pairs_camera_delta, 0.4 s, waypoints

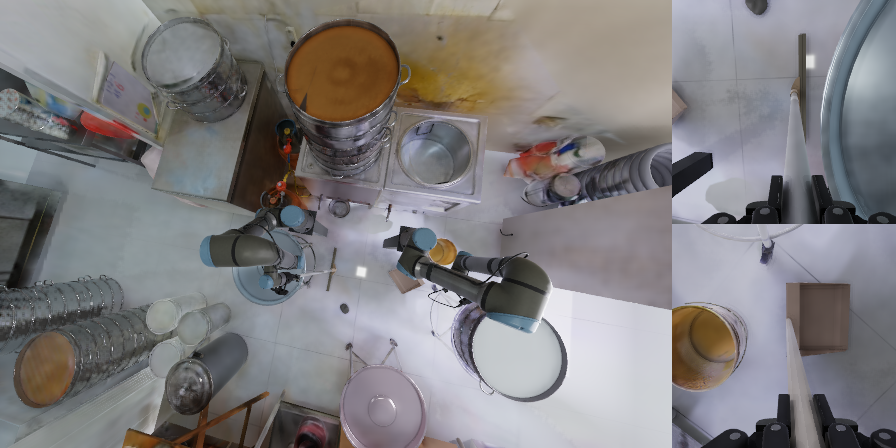R 735 395 1258, 9 14 99, -85 53 1, 19. L -263 356 1287, 35 17 92, -92 -13 38, 22. Camera 1318, -9 -13 -99

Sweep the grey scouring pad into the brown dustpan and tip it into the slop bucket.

R: position x=-1 y=-1 z=+0 rotation rx=+0.0 ry=+0.0 rz=-0.1 grip=-18 | L: position x=+3 y=+15 z=-3 rotation rx=-1.1 ry=+0.4 rz=+7.6 grip=-22
